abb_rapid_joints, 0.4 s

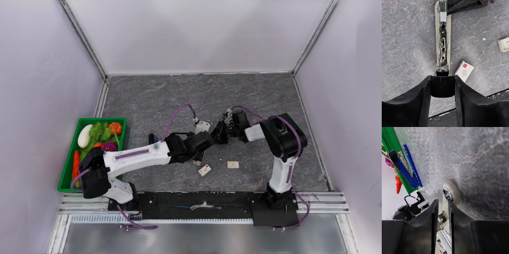R joints 21 112 44 20 -43 54, 297 -39 23, 21 83 -52, -16 -49 -86, 12. L joints -65 85 64 -40 -25 -37, 188 17 137, 57 -24 -79, -38 -93 1, 28. Camera -162 16 963, 49 3 -87, 0 -100 -3
T_ROB_R: MoveAbsJ [20.9,112.0,44.1,20.4,-43.3,54.5], vmax, fine, tool0;
T_ROB_R: g_MoveTo 12.3;
T_ROB_L: MoveAbsJ [-65.2,84.8,64.0,-40.2,-24.7,-37.3], vmax, fine, tool0;
T_ROB_L: g_MoveTo 27.5;

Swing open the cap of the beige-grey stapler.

T_ROB_R: MoveAbsJ [20.2,112.1,44.2,18.7,-38.8,53.9], vmax, fine, tool0;
T_ROB_R: g_MoveTo 17.0;
T_ROB_L: MoveAbsJ [-65.3,84.7,64.5,-42.3,-22.9,-37.3], vmax, fine, tool0;
T_ROB_L: g_MoveTo 17.1;
